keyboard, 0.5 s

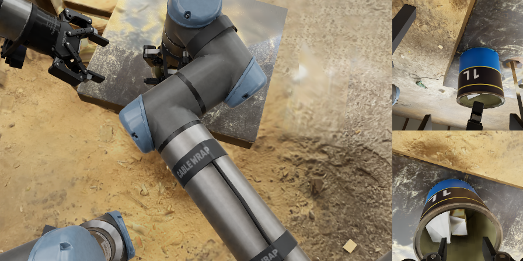R -20 785 348, -12 99 10, -99 -12 0, 45. L -159 729 332, 74 66 -13, 1 19 98, 88. Camera 1586, 4 97 25, 100 -4 0

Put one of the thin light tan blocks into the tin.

R> z17
